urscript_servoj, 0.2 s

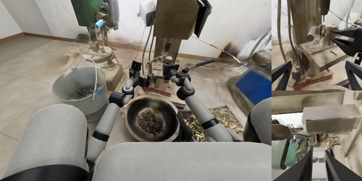R joints 0 27 -16 -118 113 -12 11, 634 -131 524, 98 22 1, 0 6 -100, 21. L joints 11 17 -18 -129 9 20 -17, 564 -5 516, 77 -64 1, -64 -77 1, 89. Torso joints 149. Base. Camera 65 60 876, 70 -1 -72, 0 -100 1
servoj([-0.0007, 0.4635, -0.2788, -2.0682, 1.9805, -0.2059, 0.1975]) # right
rq_move(195) # right
servoj([0.1909, 0.3044, -0.3087, -2.2580, 0.1609, 0.3481, -0.3040]) # left
rq_move(2) # left
set_torso([0.149])
set_base([0.000, 0.000, 0.0000])

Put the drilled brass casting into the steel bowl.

servoj([-0.0029, 0.4647, -0.2766, -2.0666, 1.9844, -0.2078, 0.1973]) # right
rq_move(193) # right
set_base([0.000, 0.000, -0.0001])
